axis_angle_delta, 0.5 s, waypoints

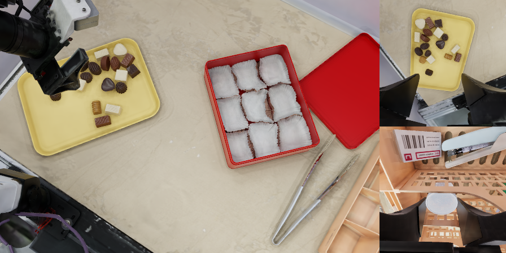R 432 -403 67, 28 -1 -96, -6 -100 -1, 57. L 264 348 179, 43 -23 -88, -45 -89 1, 87. Camera 153 -2 751, 22 14 -96, 53 -85 0

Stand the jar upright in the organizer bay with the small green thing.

right position: 0.1 0.0 -0.9; rotation: -0.38 -0.93 -0.02 2.0; gripper: 4.6
left position: 0.0 0.1 -0.1; rotation: -0.65 -0.62 0.44 0.3
